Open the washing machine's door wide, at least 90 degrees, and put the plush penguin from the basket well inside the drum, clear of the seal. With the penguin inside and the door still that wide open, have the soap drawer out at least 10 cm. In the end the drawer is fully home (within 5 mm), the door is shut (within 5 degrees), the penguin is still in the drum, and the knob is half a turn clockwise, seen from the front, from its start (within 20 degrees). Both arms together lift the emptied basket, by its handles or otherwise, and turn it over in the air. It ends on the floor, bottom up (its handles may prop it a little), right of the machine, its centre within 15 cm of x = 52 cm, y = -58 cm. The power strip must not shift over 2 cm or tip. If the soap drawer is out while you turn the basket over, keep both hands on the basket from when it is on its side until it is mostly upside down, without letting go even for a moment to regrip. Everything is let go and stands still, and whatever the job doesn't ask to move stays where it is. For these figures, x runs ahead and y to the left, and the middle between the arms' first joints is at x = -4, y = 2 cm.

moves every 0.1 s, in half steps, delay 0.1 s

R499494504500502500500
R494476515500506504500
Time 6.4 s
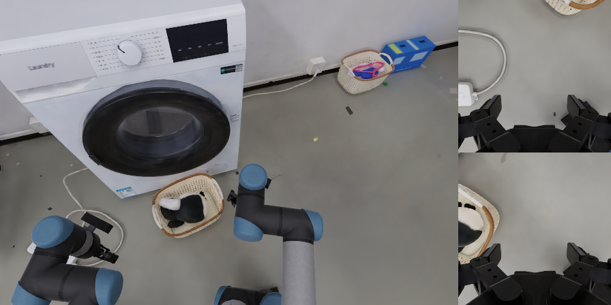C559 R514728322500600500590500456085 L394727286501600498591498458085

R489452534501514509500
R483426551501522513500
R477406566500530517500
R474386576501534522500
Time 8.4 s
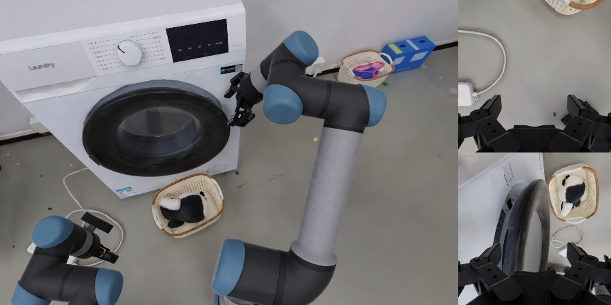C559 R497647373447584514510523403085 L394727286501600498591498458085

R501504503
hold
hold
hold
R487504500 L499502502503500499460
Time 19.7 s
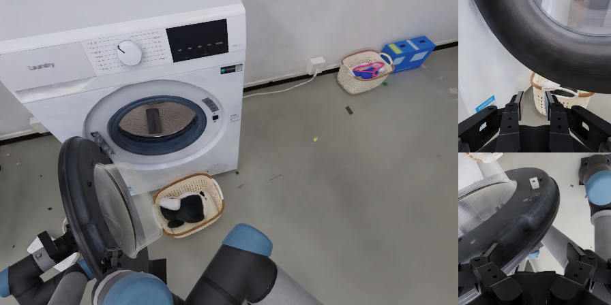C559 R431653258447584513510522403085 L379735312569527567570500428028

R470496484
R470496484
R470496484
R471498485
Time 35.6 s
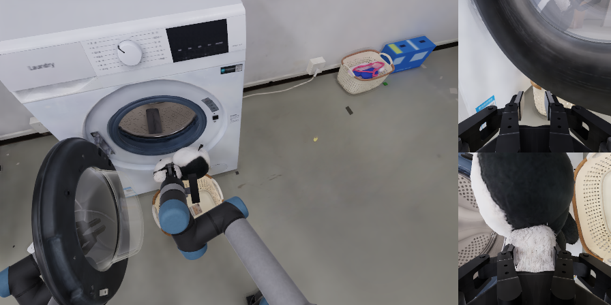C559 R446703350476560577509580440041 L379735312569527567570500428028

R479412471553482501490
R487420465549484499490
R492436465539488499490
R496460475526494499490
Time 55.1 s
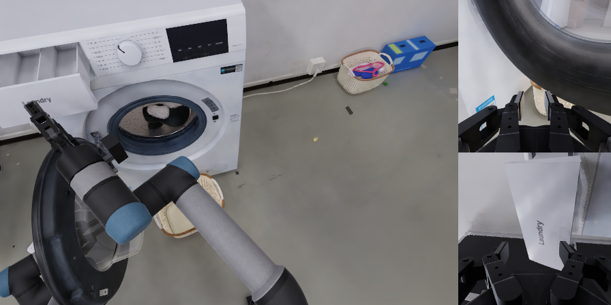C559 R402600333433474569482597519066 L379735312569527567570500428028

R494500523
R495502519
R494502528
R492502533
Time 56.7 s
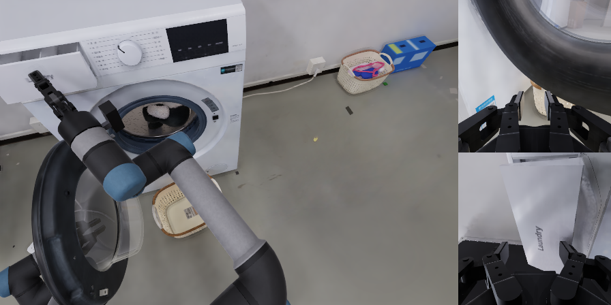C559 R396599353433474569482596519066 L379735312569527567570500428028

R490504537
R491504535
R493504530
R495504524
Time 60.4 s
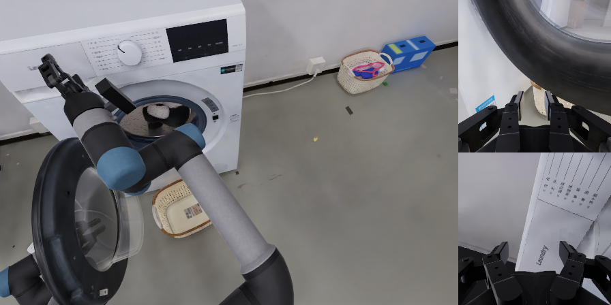C559 R408595361443490581521594527066 L379735312569527567570500428028

R586500534509526437500
R590502527507524434500
R590502523507522436500
R586502515504520437500
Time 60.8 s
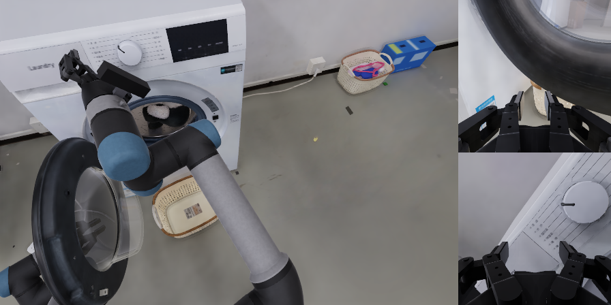C559 R423595367455506589560576525066 L379735312569527567570500428028

R579504510503516441500
R573504506500512449500
R563504504499510457500
R549502501499508468500
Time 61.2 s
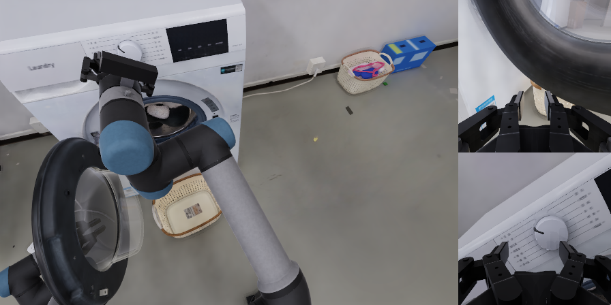C559 R436596368468519593585550519066 L379735312569527567570500428028

R532502501499504480500
R516498502501502492500
R507498503
hold
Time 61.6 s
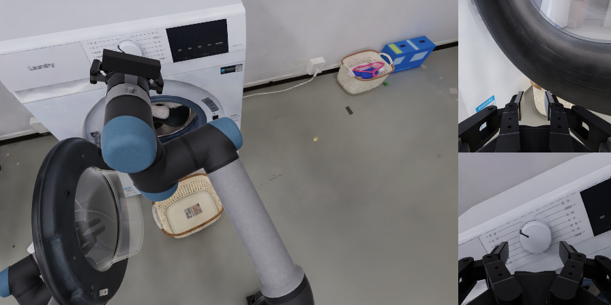C559 R441597368473522594590540517066 L379735312569527567570500428028

hold
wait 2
R498504510500498496500 L510500502
R496506518501498492500 L520500503
R494508523502498490500 L528500504
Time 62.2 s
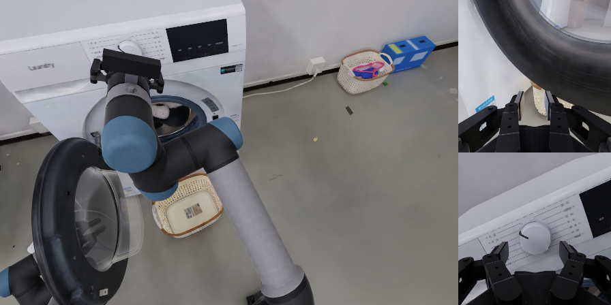C559 R441596368473522594591538517066 L380735312569527567570500428028

R493510525503498491500 L530500505
R493508525503498491500 L530502505
R495508526503498491500 L530502505
R491510529500498494500 L526502503
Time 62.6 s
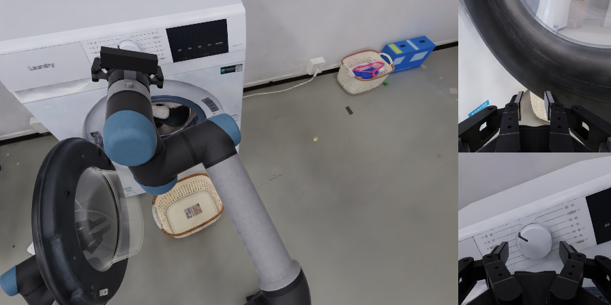C559 R440597372473522594593532519066 L385734313569527567570500428028

R493510531 L523502502497498501500
R490510533 L525502503
R491510531 L528502504497496503500
R494506521 L532500506497494503500
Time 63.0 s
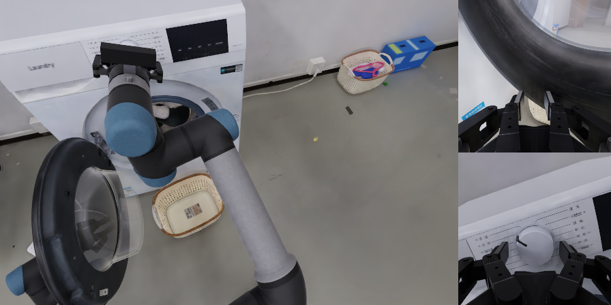C559 R439599377473523594593531520066 L390735314568528568571500429028

R498504512 L532500506496492505500
R498502506 L532500506496492505500
R498504506500500500488 L531500507496492505500
R499502504500500500488 L533500508494492504500
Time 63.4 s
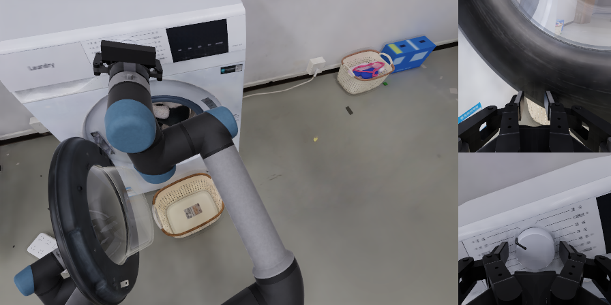C559 R438599378473522594593531520065 L395735315564532570574500433028

R499504504500500500489 L533500510494492504500
L533498510494492504500
L533498510496490505500
L531498509496490505500
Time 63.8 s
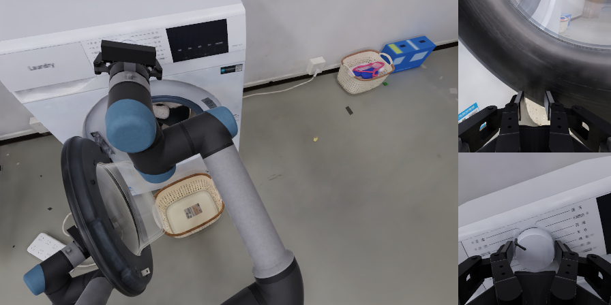C559 R438599379473522594593531520054 L400735317559536572577500437028

R497502501491508529500 L532500512494490504500
R497502501482514560500 L529500513495492502500
R497502501476520581500 L530500516495492502500
R497502501476518581500 L529498515495492502500
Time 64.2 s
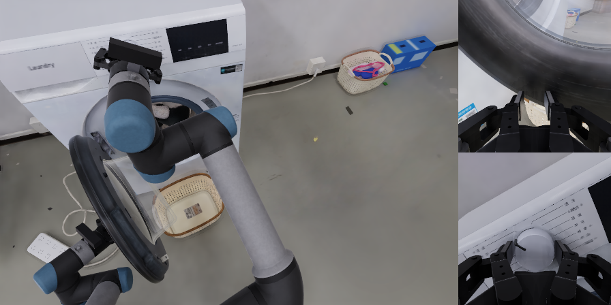C559 R439599379473522594585552512054 L406735319554540574581500442028

R497502501476518581500 L530498517494492504500
R496502500477518579500 L528500517494492504500
R496502499476518581500 L527500519496492505500
R496502499476518581500 L525500518495490502500
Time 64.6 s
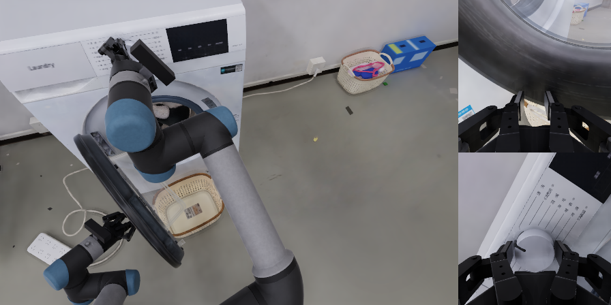C559 R439599379473522594550587493054 L411734323549543576584500446028

R496500499476518581500 L525500518495490502500
R498500499477518579500 L525500520496490500500
R498500499476520581500 L524500522497492503500
R498498499476520581500 L524500522497492501500
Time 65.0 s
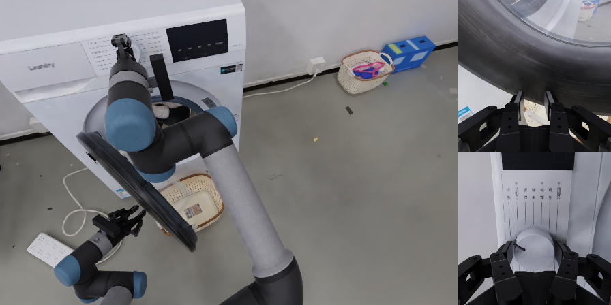C559 R438600379473523594500597476053 L415734326543546577587500451028

R501498498476520581500 L523500524497492501500
R501498498479518580500 L523498525498492499500
R501498498479518580500 L522498527500492500500
R501498498478520582500 L519498529500490500500
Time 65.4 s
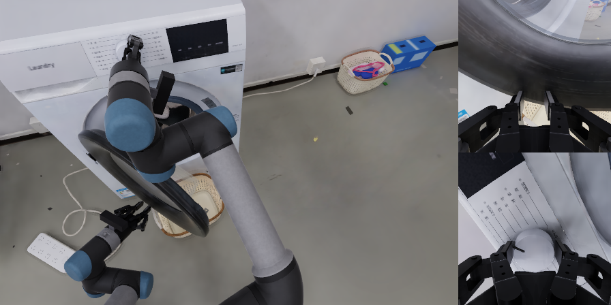C559 R438600379473523593450580466053 L419734330539548579590500456028

R501498498476520581500 L519500529500490500500
R501498498476520581500 L519498529499490502500
R501498498477518579500 L519498530499492502500
R501498498476520581500 L516498532500490500500
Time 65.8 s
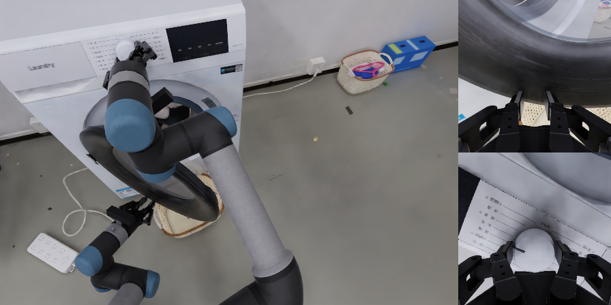C559 R438600379473523594415540466053 L422734335534548581592500461028

R501498498476520581500 L516500532500490500500
R501498498476520581500 L514500531500490500500
R501498498478520582500 L514500531498490499500
R501498498477520579500 L513498533498490499500
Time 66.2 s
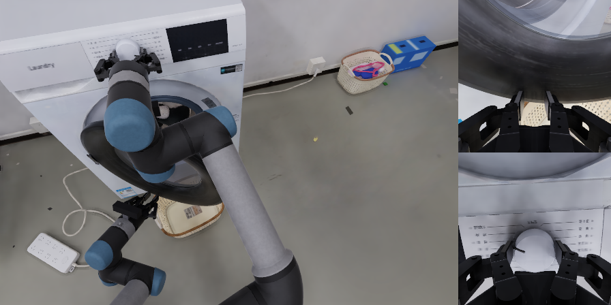C559 R438600379473523593404488475053 L424734340529548583594500467028

R501498498486512550500 L513500533498490499500
R501498498494504521500 L511500534499490502500
L509500533500490500500
L509500533500490500500
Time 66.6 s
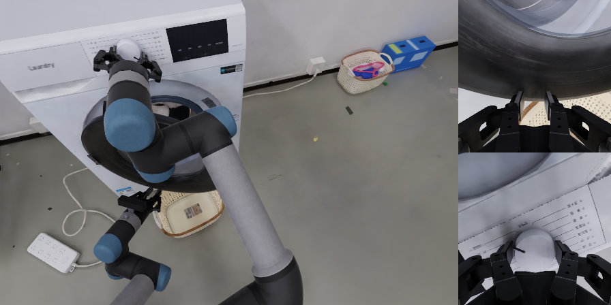C559 R438600379473523593410460483053 L426734346523549584596500473028

L506500534500490500500
L506500534499490502500
R503498499500500500512 L505500534497490501500
R503498499500500500512 L505500534498490499500
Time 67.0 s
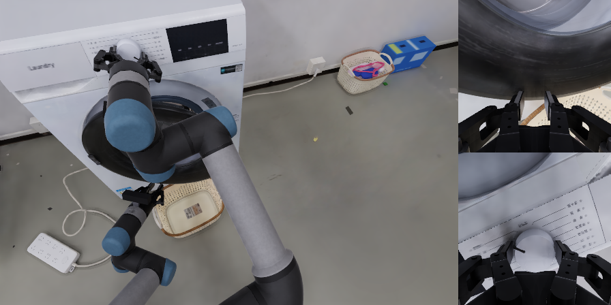C559 R438600379473523593410460483054 L427734352518549585598500479028

R501500498500500500511 L505500534498490499500
L503500533500490500500
L501500530500490500500
L501500526500490500500
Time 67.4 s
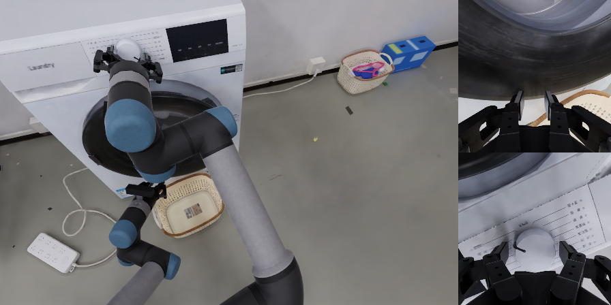C559 R438600379473523593410460483065 L427734357512550586599500486028

L503500520500492500500
R503496491 L502500511
R505494481 L502500505
R507494475
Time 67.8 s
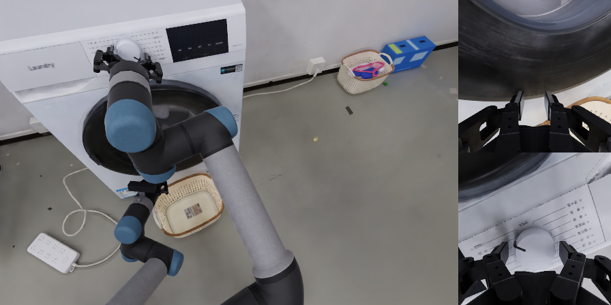C559 R439599378473523593410460483065 L427734360509550586599500490028

R505496476
R503498486
R502498488 L504500495
R502500488 L504500489
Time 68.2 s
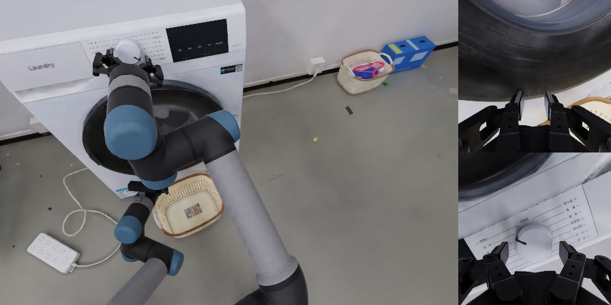C559 R440598375473522594410460483065 L427734360509550586599500490028

R504500484 L506500483
R502500484 L504500484
R501500485 L504500484
R500498487 L503500486
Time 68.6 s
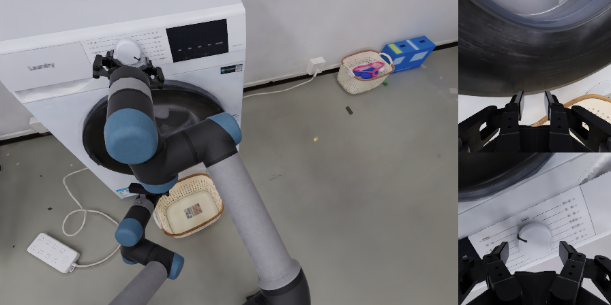C559 R440597372473522594410460483065 L428734358509550586599500490028

R502500490 L503498486
R501500492 L502498490
R502494488500500500462 L501490485
R503486482500500500462 L505480481
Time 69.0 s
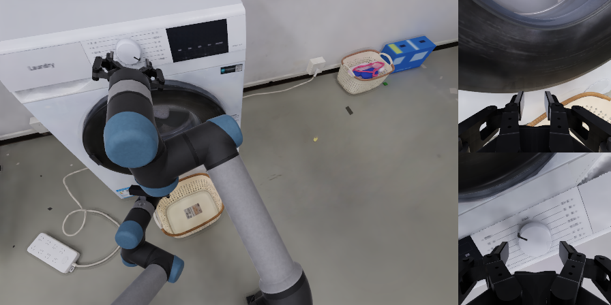C559 R441597370473523593410460483064 L429734356509550586599500490028

R503482482500500500465 L504478478
R502488488500500500480 L503486486
R500494496 L500496494
hold
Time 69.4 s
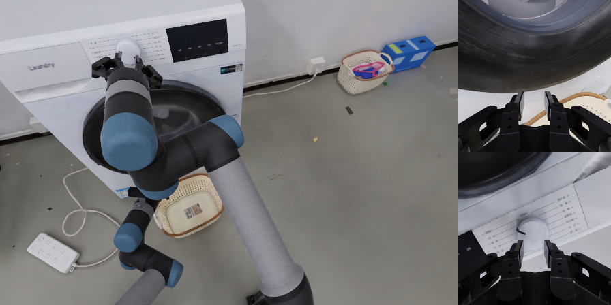C559 R442595368473523593410460483028 L429731354509550586599500490028

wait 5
L492502499
L476506495497502497500
L451510488495504490500
L429512480493506485500
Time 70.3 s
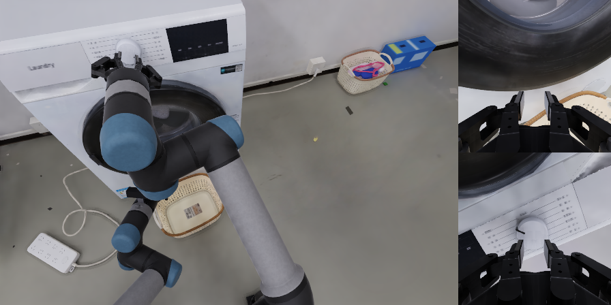C559 R441595368473522594410460483027 L427732353510550586599499489028

L411510469494508481500
L403506457495508479500
L399500445496508477500
L402494438498508476500
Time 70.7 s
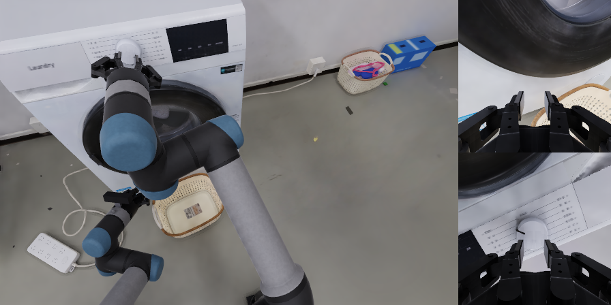C559 R441595368473523594410460483027 L412734347520552583598486485028

L410488432502510477500
L421484430504508478500
L436482436505506481500
L451484448506504485500
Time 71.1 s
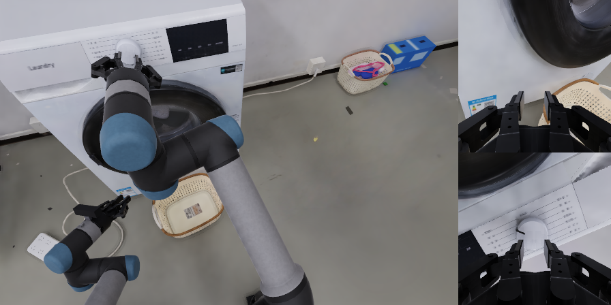C559 R441595368473523593410460483027 L397731335532548582594472480028

L468490465503504491500
L485496484
L495498496
hold
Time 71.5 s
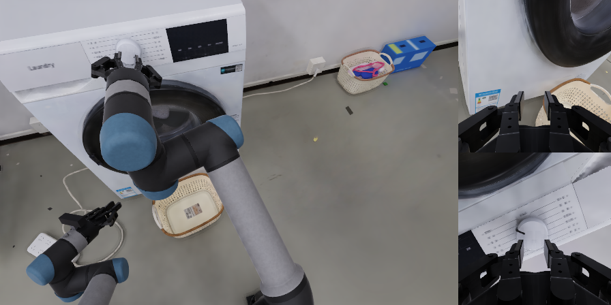C559 R441595368473523593410460483027 L391730329536544582592467477028

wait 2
L502504501500502500500
L513520499494508498500
L527544495488516493500
L543566488479524488500
L556582482475532482500
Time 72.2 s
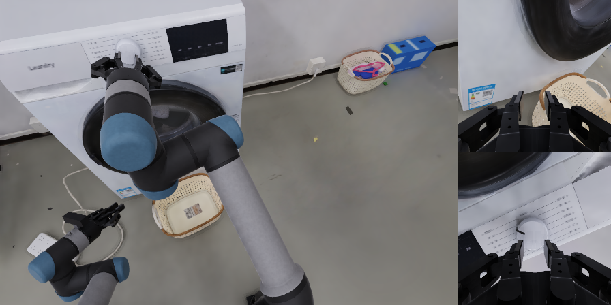C559 R441595368473523593410460483027 L395734329542547577589464473028

L565590473471536474500
L571590464468540467500
L572582456467540458500
L569568453467538451500
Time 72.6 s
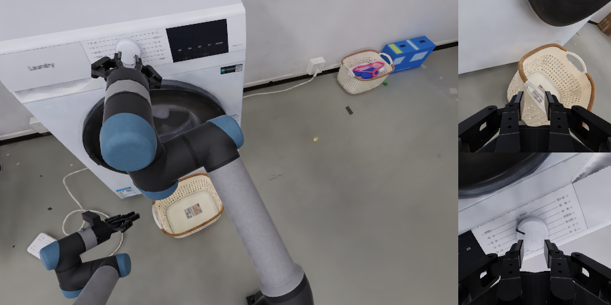C559 R441595368473523593410460483027 L407750324566550556574444463028

L562554455470534444500
L551538459470528438500
L536522471473520435500
L521510482474510433500
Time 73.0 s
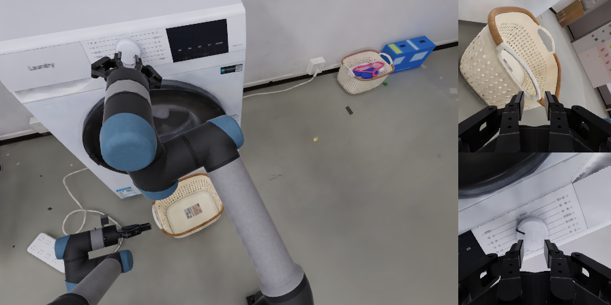C559 R441595368473523593410460483027 L418759315590530531541416464028

L503504497478502434500
L488504508479494437500
L475506521479488441500
L469508527481484448500
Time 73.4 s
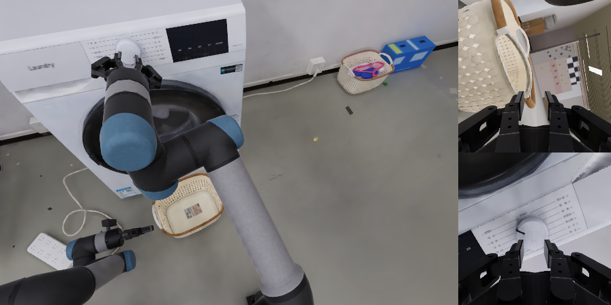C559 R441595368473523593410460483027 L419760315596496528502403477028

L464512529484482456500
L464514527487482465500
L468516522490486475500
L480512514493490485500
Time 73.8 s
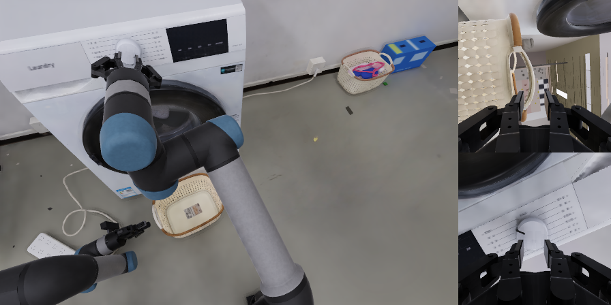C559 R441595368473523593410460483027 L413762319588474539478403486028

L489508507496496492500
L495502502
hold
hold
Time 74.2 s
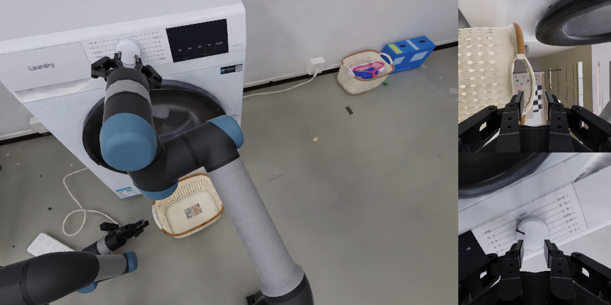C559 R441595368473523593410460483027 L411762321586471542474404487028

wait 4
R506500502499500497500
R520500510496502492500
R541498522496502483500
R567496531494504476500
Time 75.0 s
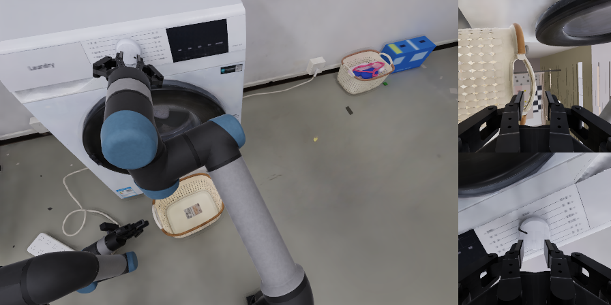C559 R443595369474525593409462484027 L411763321586471542474404487028

R588496539490502469500
R609496539486504463500
R626496534484502458500
R638498524480500456500
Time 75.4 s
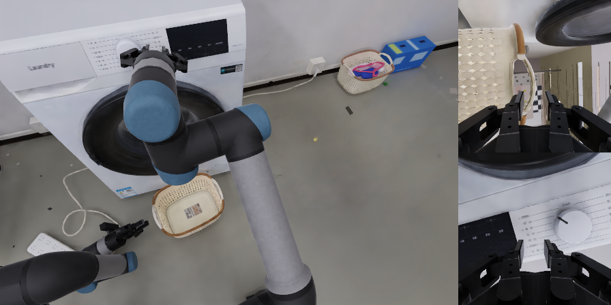C559 R459595375481536592403481488027 L411763321586471542474404487028

R648500515477498457500
R654502500474498461500
R652506486472496462500
R648508470470494465500
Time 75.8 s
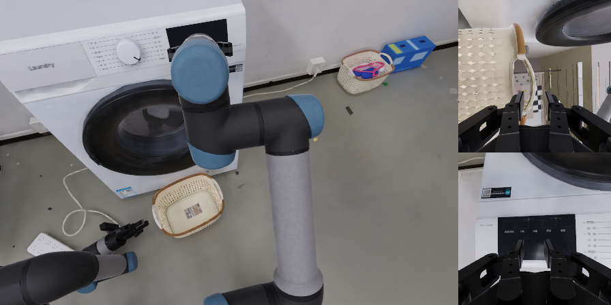C559 R485595377492552585401505488027 L411763321586471542474404487028

R640508456471492468500
R628512447473492475500
R613510437473492479500
R595508433476492485500
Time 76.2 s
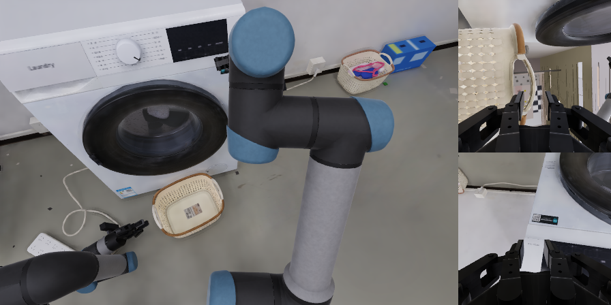C559 R509597370500568573404521481027 L411763321586471542474404487028

R578506433479490488500
R563508440482490491500
R547508449485492494500
R534506461491496497500
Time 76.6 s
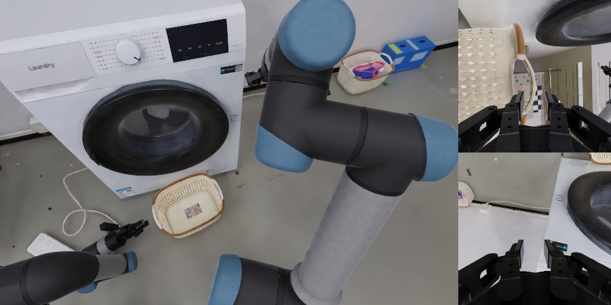C559 R523599358501577563407524472027 L411763321586471542474404487028

R520504475494498498500
R509502488
R502500494
hold
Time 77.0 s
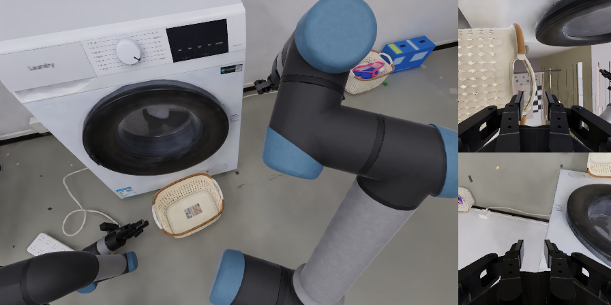C559 R526600354501580561408525469027 L411763321586471542474404487028

hold
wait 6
R502514511496498500500
R503560544482490504500
R507630586462478509500
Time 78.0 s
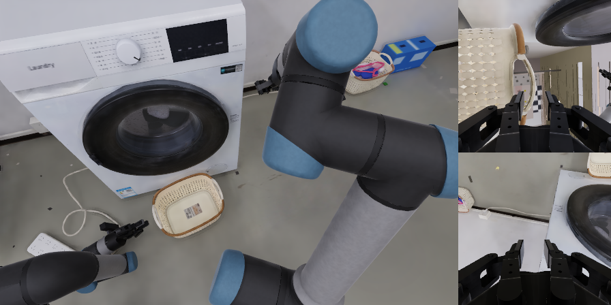C559 R527601355501581559408524468027 L411763321586471542474404487028

R503706618442466517500
R497766627428456527500
R495688583448470519500
R486712572443466528500
